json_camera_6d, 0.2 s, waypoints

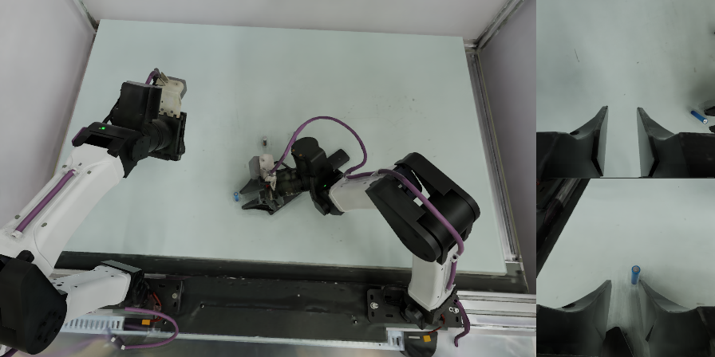R -54 47 821, -96 23 17, -16 -92 37, 34. L -210 -74 772, 14 -23 96, 97 24 -8, 33. Camera 821, 1 -36 -93
{"right": {"position": [-0.054, 0.047, 0.821], "rotation": [-0.245, -0.324, -0.914, -0.156, -0.917, 0.367], "gripper": 0.034}, "left": {"position": [-0.210, -0.074, 0.772], "rotation": [0.212, -0.944, -0.253, 0.968, 0.239, -0.080], "gripper": 0.033}}

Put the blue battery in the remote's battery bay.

{"right": {"position": [-0.066, 0.036, 0.818], "rotation": [-0.235, -0.322, -0.917, -0.123, -0.926, 0.357], "gripper": 0.034}, "left": {"position": [-0.210, -0.074, 0.772], "rotation": [0.212, -0.944, -0.253, 0.968, 0.239, -0.080], "gripper": 0.034}}
